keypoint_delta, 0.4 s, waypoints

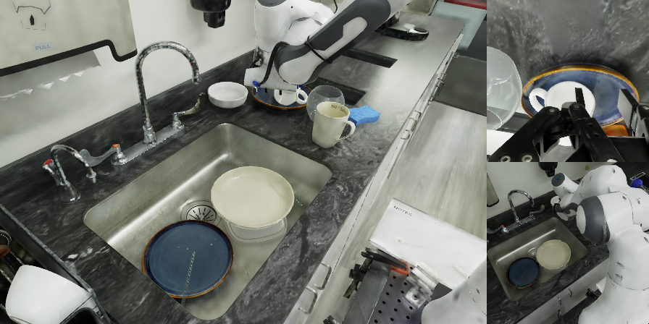R 114 432 871, 14 86 49, -97 1 25, 39. Camera 542, 3 64 77, 100 -5 0

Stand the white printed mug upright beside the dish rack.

R496508532510495503503494511
